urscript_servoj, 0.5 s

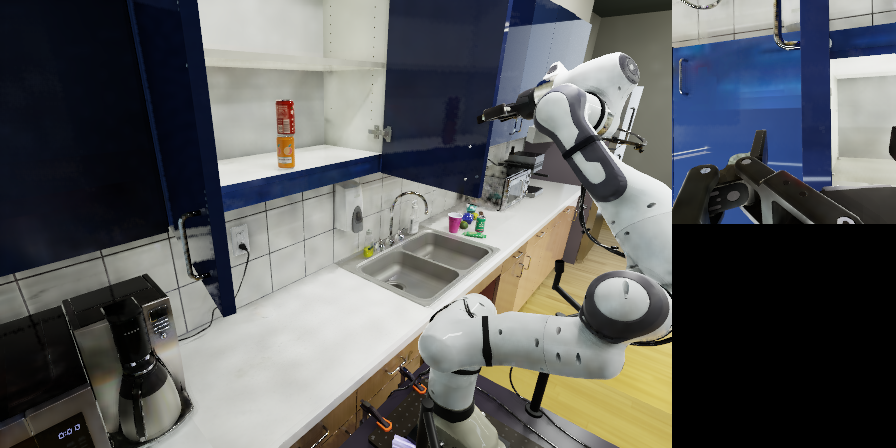R joints 0 -70 -32 -111 -19 118 -20, 150 -368 804, 88 -32 -35, 33 94 -2, 88. Camera -258 683 888, 65 -67 -37, -72 -70 0
servoj([0.0025, -1.2273, -0.5561, -1.9319, -0.3379, 2.0547, -0.3520])
rq_move(0)

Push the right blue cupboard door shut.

servoj([-0.0171, -1.1964, -0.4894, -2.0273, -0.3291, 2.1595, -0.2430])
